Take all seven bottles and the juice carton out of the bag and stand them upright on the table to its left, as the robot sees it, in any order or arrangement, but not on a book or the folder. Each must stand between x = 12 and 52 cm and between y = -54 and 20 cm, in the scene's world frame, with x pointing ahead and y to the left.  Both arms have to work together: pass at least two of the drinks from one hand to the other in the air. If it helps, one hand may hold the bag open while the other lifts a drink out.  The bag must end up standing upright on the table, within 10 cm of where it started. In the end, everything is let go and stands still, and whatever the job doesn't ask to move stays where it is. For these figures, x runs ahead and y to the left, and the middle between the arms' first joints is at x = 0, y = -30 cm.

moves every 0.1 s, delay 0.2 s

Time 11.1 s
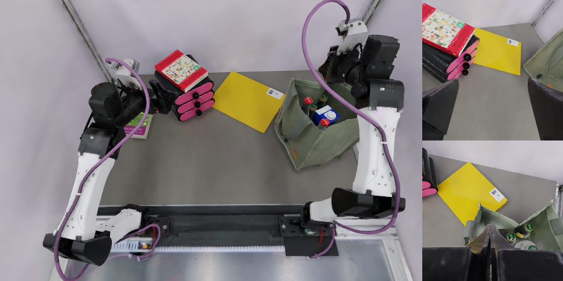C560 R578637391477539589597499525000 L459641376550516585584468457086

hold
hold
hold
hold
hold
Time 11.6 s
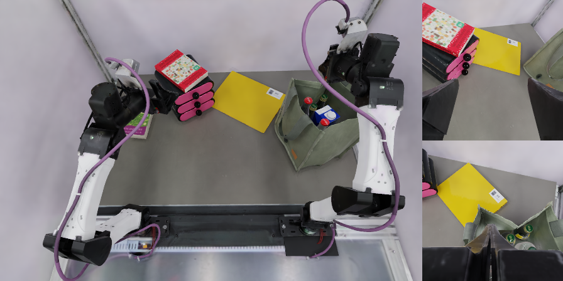C560 R578637392477539589597498525000 L459641376550516585584467457086

hold
R499509498497498500540
R498517498494495499540
R496531497489491498540
R495541497486488497516
R495539497487489497512
R494537496487489497506
R494534495488490497500
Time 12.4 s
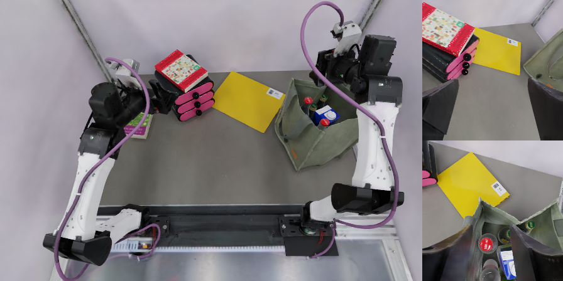C560 R577643391473546585595498532051 L459641376550516585584467457086

R495533495489491498500
R496531495490492498500
R496525495491493499500
R496523495492494499500
R496523496492495500500
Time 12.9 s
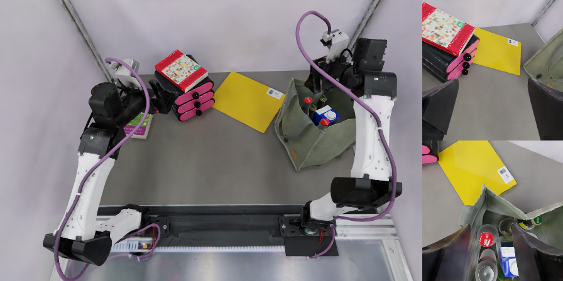C560 R576651391467555577591497541054 L459641376550516585584467457086

R496521496493495500500
R496520496493495500500
R496521496493495500500
R496520496493496501500
R496517496494497501500
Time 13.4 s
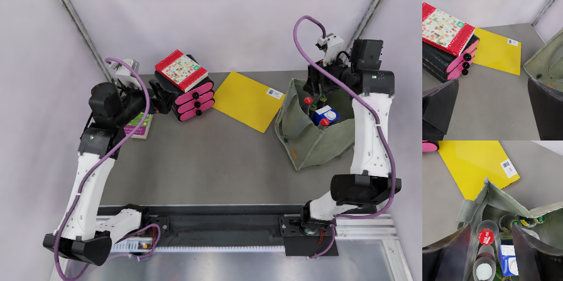C560 R576655390465560572589497545054 L459641376550516585584467457086

R496514496495497502500
R496513496495498502500
R496513497495498502500
R497513497496499502500
R497511497496499502500
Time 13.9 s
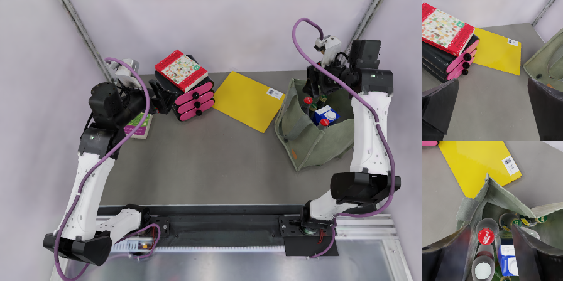C560 R576657390465562570588497547054 L459641376550516585584467457086

R498507498497499501500
hold
R499497500
R500496500
R500496501
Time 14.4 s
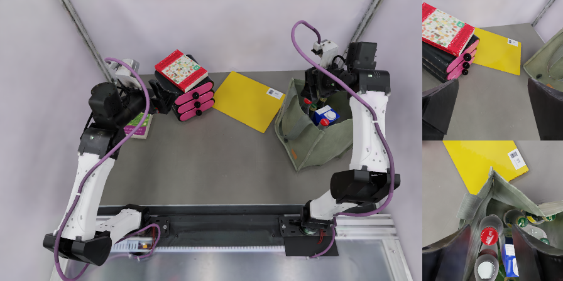C560 R575661389463564567588501548054 L459641376550516585584467457086

R500496501
R500496501
R500496501
R500497501
hold
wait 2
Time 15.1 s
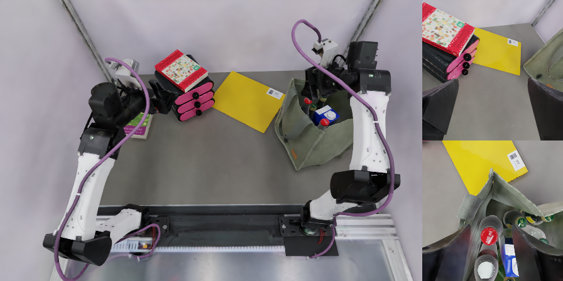C560 R575659390463564568588500548054 L459641376550516585584467457086

hold
R500509499
R500518497499500500500
R500530496
R500533496500500500500
R500519499503500500500
R501511502506500500500
R501508504507500499500
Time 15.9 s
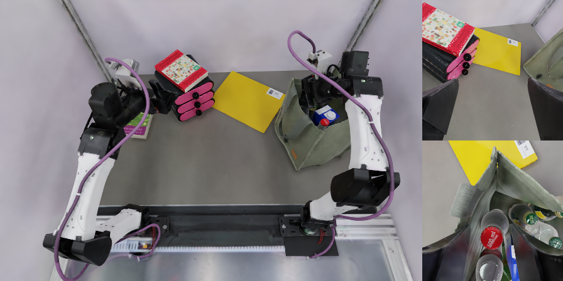C560 R575671387462569562587505548054 L459641376550516585584467457086

R501512502506500499500
R501510502505501500500
R501506503506501500500
R501504503506501500500
R501503502505501500500
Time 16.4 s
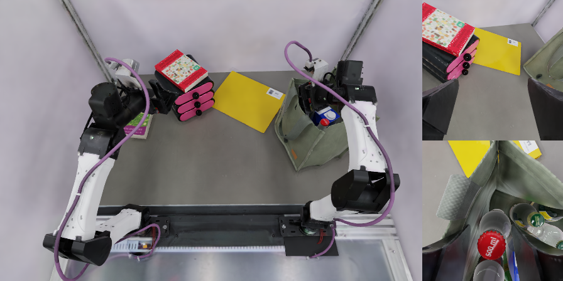C560 R575678387462568562587504548054 L459641376550516585584467457086

R501503502505501500500
R501504501504501500500
R501505501504501500500
R501502500504501500500
R501499500504501500500
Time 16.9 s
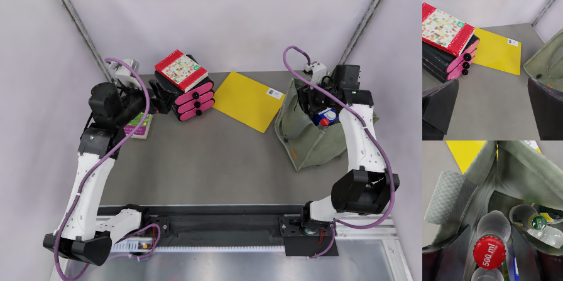C560 R575681388462568563587504548054 L459641376550516585584467457086

R501496500504501500500
R501495500504501500500
R501496500504501500500
R501496500504501500500
R501496500503501500500
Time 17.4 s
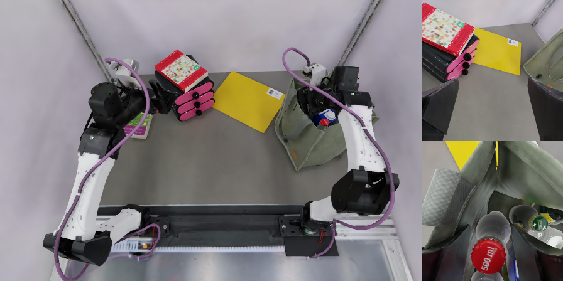C560 R575682388462567564587503549054 L459641376550516585584467457086

R501497500
hold
R501502500
R501502500
hold
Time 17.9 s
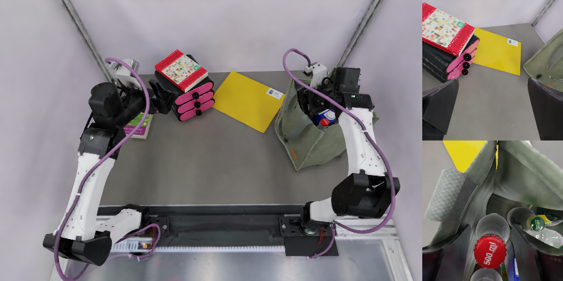C560 R575681388463565566587501549054 L459641376550516585584467457086

hold
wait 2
R500501500500500500460
R500501500500500500460
R500501500500500500460
R500501500500500500469
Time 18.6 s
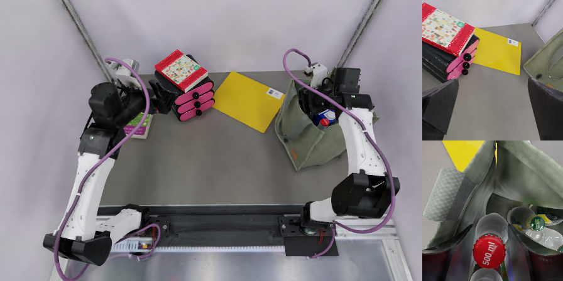C560 R575681388463565566588501548038 L459641376550516585584467457086

R500501500500500500469
R500501500500500500469
R500494499 L503500499501501500500
R500486499 L505499498501503501500
R501471499501504501490 L509499497502505502500
R502456498502507501490 L513498495503508502500
R501453500504508501490 L512498495503507502500
R500439504509509502490 L515498494504509502500
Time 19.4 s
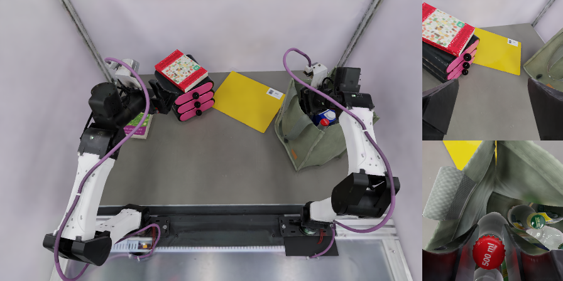C560 R575681387464567565588503547032 L459641376550516585584467457086

R499426510515509503490 L519497493505511503500
R499415514519510504490 L521497492506513503500
R498424515520507503490 L518497493505511503500
R497438515520504501490 L514498495504508502500
R497437516520504501490 L515499495504509502500
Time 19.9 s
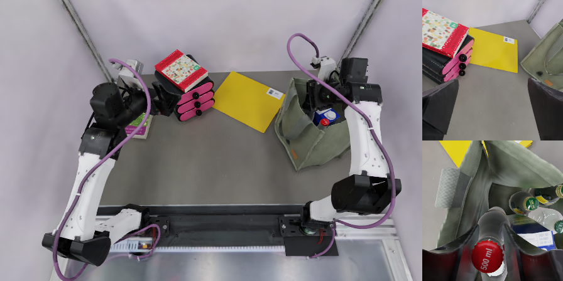C560 R578671385471570565594507535032 L462640374555515582582470451086

R499427517522505501490 L517498494505511502500
R498427518522504500490 L516498495505510502500
R498417521526504500490 L518498494505511502500
R497428519525502500490 L515500496504509502500
R497438517522502500490 L513501496503508502500
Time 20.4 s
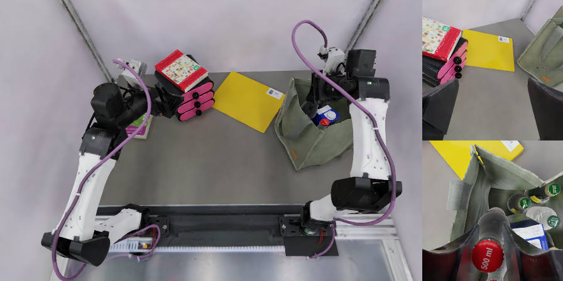C560 R579663385475568569596507528032 L465639373559514579579473445086

R498432517524501500490 L515501496504508502500
R499420518526502501490 L518501495505510502500
R499420518527501500490 L517501495504510502500
R498426517528501500490 L513503497503508502500
R499423515529501500490 L514504497503509502500
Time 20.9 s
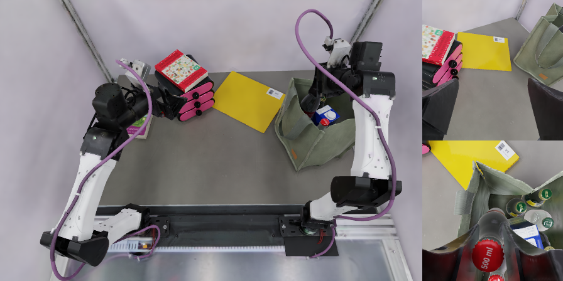C560 R579656387476565572597508525032 L468638371564512576576476440086

R498429514526501500490 L514504497503508502500
R500414515531500501490 L518504496503510502500
R500419514530500500490 L516505497503509502500
R500427513529499499490 L513506498502507501500
R499422512530498500490 L514505498503508502500
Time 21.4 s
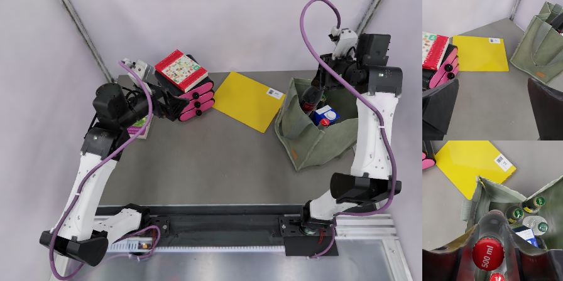C560 R579648388477560577597507523031 L470637370567510573573478435086

R498426512529498500490 L513506498502507502500
R497427512529498500490 L513505498502507502500
R497416512532497501490 L515505497502508502500
R496419512531497501490 L514505498502508502500
R495420511531496500490 L512505498502507501500
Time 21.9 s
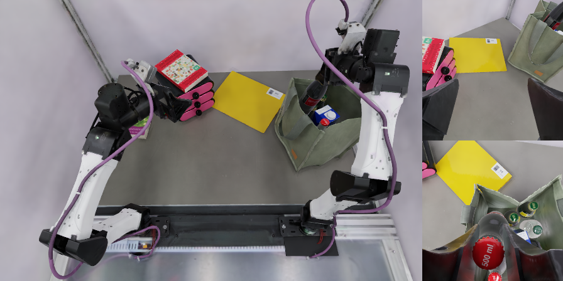C560 R581643389478557579597507522031 L472637370570510571571480433086

R494428509529496499490 L510504498502506501500
R493434508528496499490 L509504498502505501500
R495419507533495500490 L513504496503508501500
R495420507533495500490 L513505496502508501500
R495421508532496500490 L511505497502507501500
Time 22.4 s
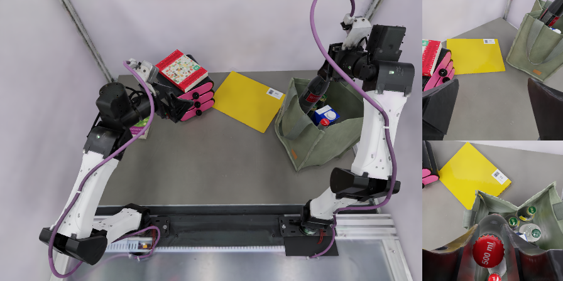C560 R581639390477553582597508522031 L473637369572509569569481430086

R496414508535496500490 L512503497502507502500
R496419507533496499490 L511504498502506502500
R496423507532496499490 L510504498501505501500
R498418508534496499490 L511503497502506501500
R497424508532496498490 L509502497502506501500
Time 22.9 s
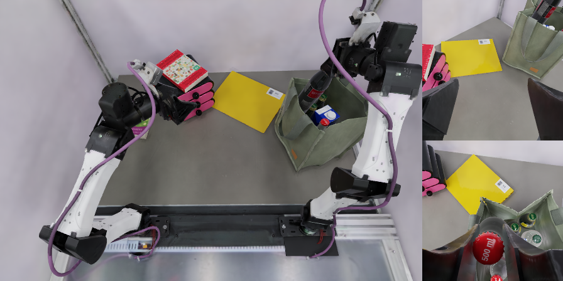C560 R581632389475545586597510524031 L476638368576509565565483426086

R497426507531497498490 L509503498502505501500
R498415504536495498490 L512503497503507501500
R497420504534495498490 L511503497502506501500
R497423504533496498490 L510504498502506501500
R495426503531496496490 L507505499501504501500
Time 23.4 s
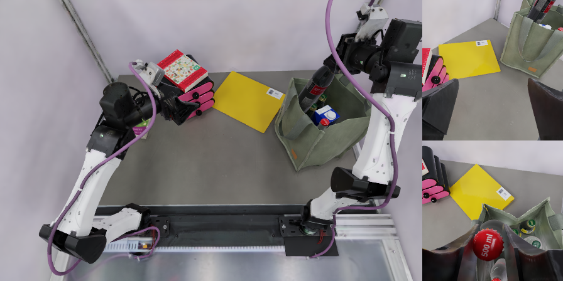C560 R582628390473540588596512524030 L478637367578507562562485423086

R495415498535495498490 L511504497502506501500
R495417497534495497490 L510505497501506501500
R495420498533496497490 L510506498501505501500
R494424498532496495490 L507506499500504501500
R493428497530496494490 L506506500500503501500
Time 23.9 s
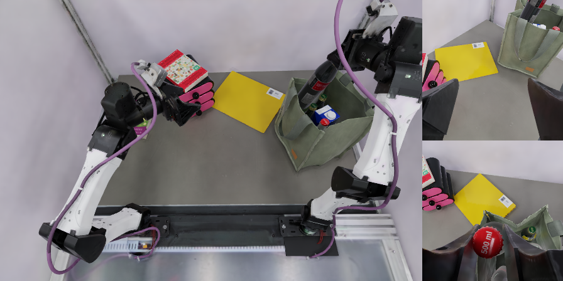C560 R583623390471533590596514526030 L480636366580506559559487421086

R494421495533496495490 L508506498501505501500
R495422494532496495490 L508505498501505501500
R495426495531497495490 L507505499501504501500
R497419489534496496490 L511503497502506501500
R497425490531496496490 L509502497502505501500
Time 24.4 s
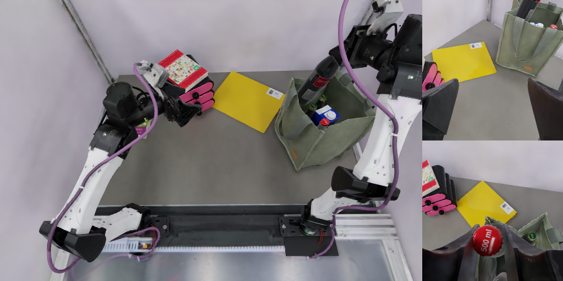C560 R583619390469528591595514528030 L481637366582506557557487419086

R496429489530496496490 L508503497501505501500
R495420483533495496490 L510502496502506501500
R493424483531496495490 L509502496502505501500
R493428484530496495490 L508502497502504501500
R492429483530497494490 L507501497502504501500
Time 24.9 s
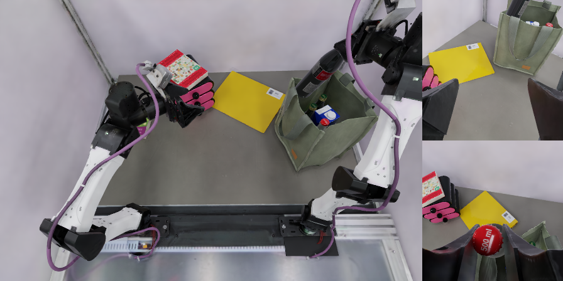C560 R584614390466519592594515531030 L484637365584505554554489416086

R488423477531495495490 L512501495503507501500
R489428478529495495490 L512501496503507500500
R486424473531494495490 L516500494504510500500
R487430476529496494490 L512500495504507500500
R477430471528495495490 L514500494504508501500
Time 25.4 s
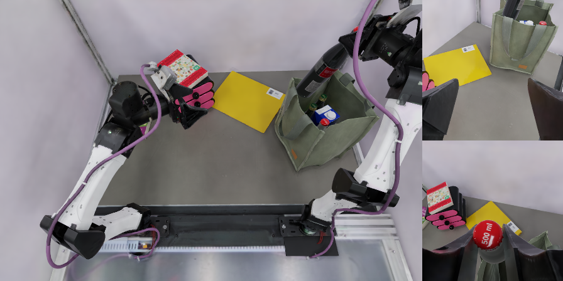C560 R583607387462510592592516536030 L487637364587504549549492413086

R468431468528493495490 L515501493504509501500
R472438472525495495490 L512501495503507501500
R464443472524494495490 L509500496503506500500
R458447473523494495490 L507499496503505500500
R455450474522495495490 L508498495503505500500
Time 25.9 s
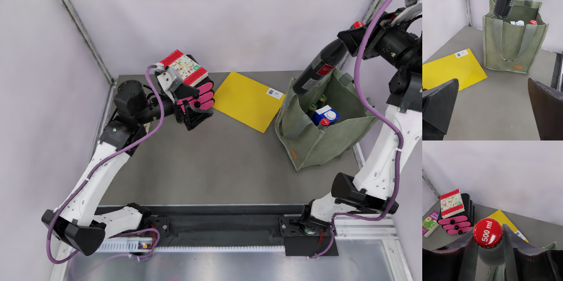C560 R576599381455501589588515545029 L491637362591503542542495409086

R455455476521497496490 L507500496502504500500
R459459478519499496490 L505501497501503500500
R464463482518502497490 L503501499
R480464489518505498490 L502501499
R483466493518507498490 L502502499
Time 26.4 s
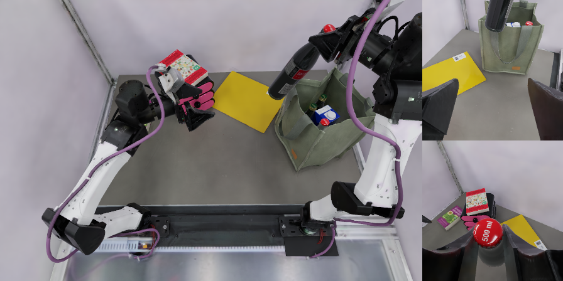C560 R556596375440499580580512559029 L492636361592502539539497408086

R482466494519507498490 L502502499
R475467495519507498490 L502503500
R482466495519505500490 L502503500
R482468497517505502490 L502503500
R482471500517505502490 L501502500
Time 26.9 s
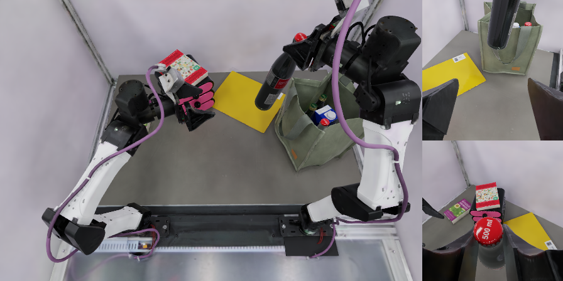C560 R541600372436505576576509564029 L493636361592501538538498408086

R476471501517506502490
R482465500518505503490
R481463501519504505490
R480465505518504506490
R473471510517504506490
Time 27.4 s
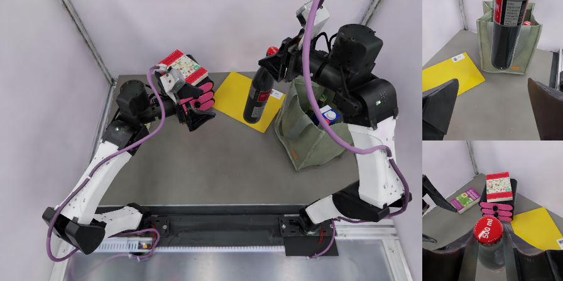C560 R528606369431512572573508568029 L493636361593502538538498407086

R479465509518504507490
R477461510519503509490
R478458513519504510490
R477459516519505510490
R476460516518504510490
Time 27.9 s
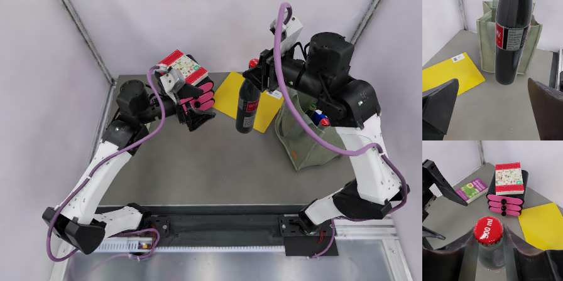C560 R518613367429519568570506571029 L493636361593502538538498407086

R481459516518504511490
R485457515518504511490
R489455514519505512490
R489453513519505513490
R488452512519504513490
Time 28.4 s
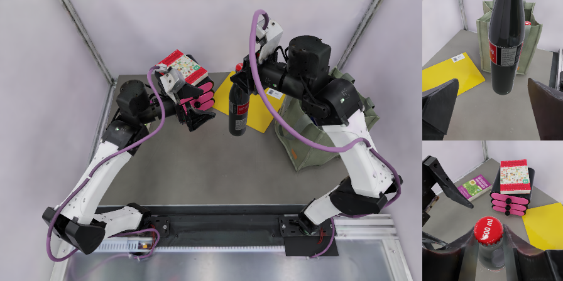C560 R511617367428523566569505573029 L493636361593502538538498407086

R489452512519504513490
R489452512519504513490
R489452513518504513490
R491452513518504513490
R493452513518505513490
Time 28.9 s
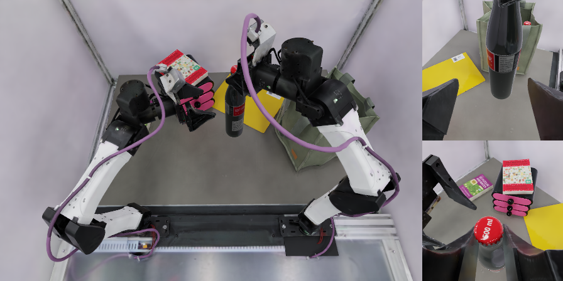C560 R508619367428523565568504573029 L493636361593502538538498407086

R496449512519505513490
R497447511519505514490
R498447511519505514490
R498447511519505514490
R498448511518504514490
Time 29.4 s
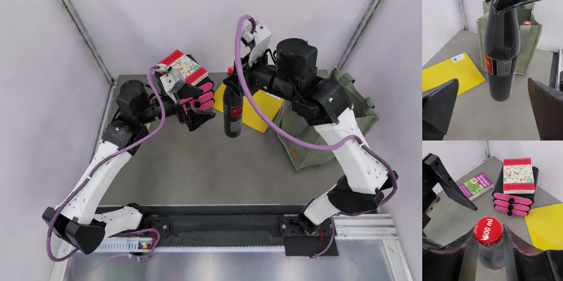C560 R506620368428524565568504573029 L493636361593502538538498407086

R498450509517503513490
R498454508515502512490
R498458506514501512490
R497462504512500511490
R497465502511500510490
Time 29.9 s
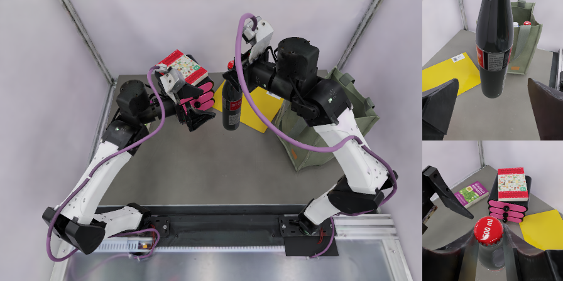C560 R506616370430518569570501571029 L493636361593502538538498407086

R497469501509500509490
R498471501508500508490
R498472501508500508490
R498475503507500508490
R497481504506500507490
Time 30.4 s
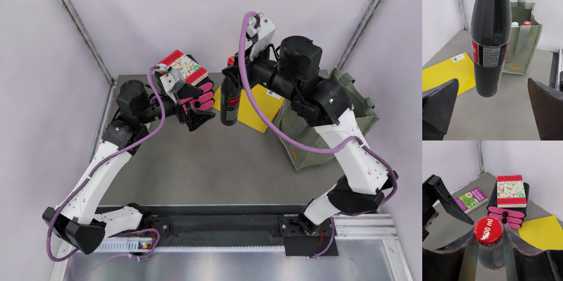C560 R506613370430513570570500571029 L493636361593502537538498407086

R497483504506500506490
R496483504506500506490
R496483504506500506490 L509501505503500500500
R497483504506500506490 L518502510506500501500
R497483504506500506490 L531502517509500501500
R497483504506500506490 L536499521511499500500
R497483504506500506490 L528493520511497499500
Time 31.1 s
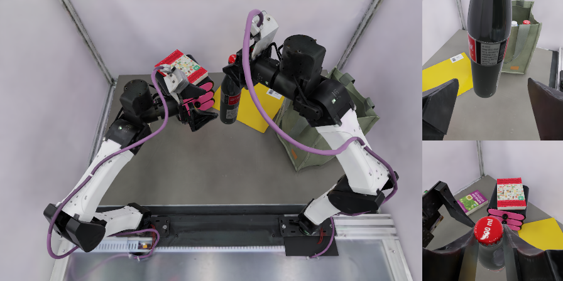C560 R506611369429512570570500571029 L498639362594503535535499406086

R497482505506500506490 L523484518511496497500
R498481504506500507490 L519476515511496496500
R498479504507500507490 L519474513510496495500
R497479503507500507490 L517479512508497496500
R497477502507500507490 L513483511507497496500
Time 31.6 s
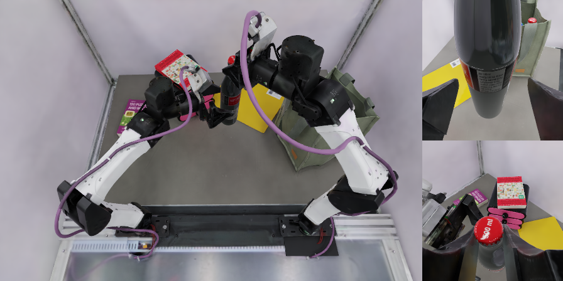C560 R506613370429513570570500571029 L508642368594504534534504406086

R498475502507500508490 L510483509506497497500
R499474502507500508490 L509482507506497496500
R499474502507500508490 L509481506506497496500
R498474501508500508490 L509482506505498496500
R498474501508500508490 L509483506505498497500
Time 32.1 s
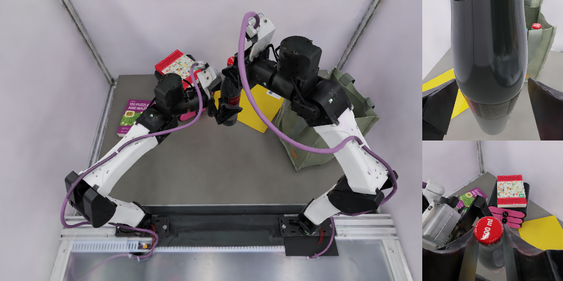C560 R506613370430514570570500571029 L513642370594503535535506407086

R498475502508500508490 L507483505505498497500
R499475502508500508490 L504483503504498497460
R499475502508500508490 L502484502504498497460
R498475502507500508490 L501484502504498497460
R498476502507500507490 L501485502504498497460
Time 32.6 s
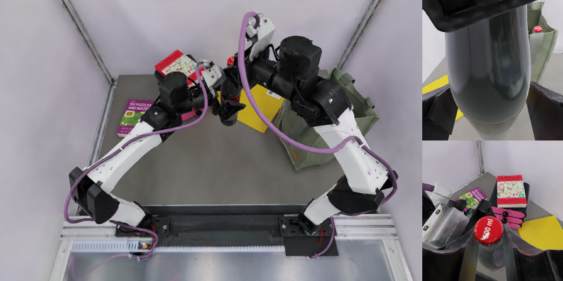C560 R506613370430514570570500571029 L516641372594502535535507407066

R498476502507500507490 L501485502504498497460
R498476502507500507490 L500485502504498497460
R498476502507500507490 L500486502504498497490
R498478502506500507490 L500488501503499497490
R498480502506500507490 L499490501503499497490
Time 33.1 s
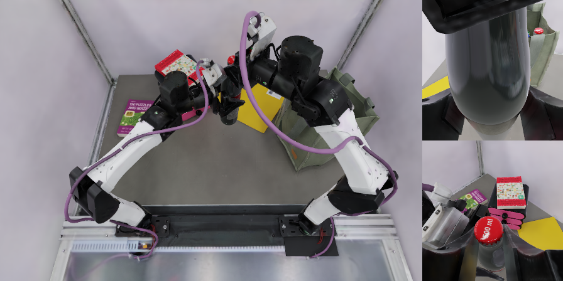C560 R506612370429512570570500571029 L516640372593502536536507407056

R498481503506500506490 L499491500503499498490
R497482503505500506490 L499492500502500498490
R497482502505500506490 L499492500502500498490
R497483502505500506490 L499493500
R497484503505500506490 L499494500
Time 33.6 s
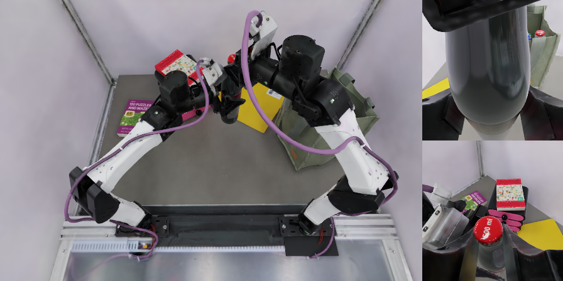C560 R506611370429511570570499571029 L516639372593501537537508407056

R497485503504500506490 L499496500
R497485503504500506490 L499496500
R497486502504500505490 L499497499
R497486503504500505490 L499497499
R497486502504500505521 L500497499
R497486503504500505521 L500497499
R497486502504500505520 L500497498
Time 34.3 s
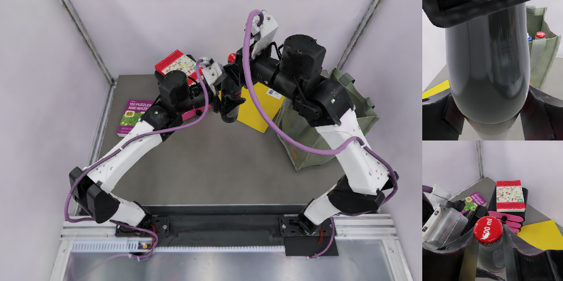C560 R506611370429510570570499571029 L516638372593500537537508408056

R495508501 L500495498
R489540508491500489500 L499487497504500497490
R483559516486500484500 L498479496506500495490
R483562518486501483500 L497476497507500495490
R496553507487501484500 L497477498507500495490
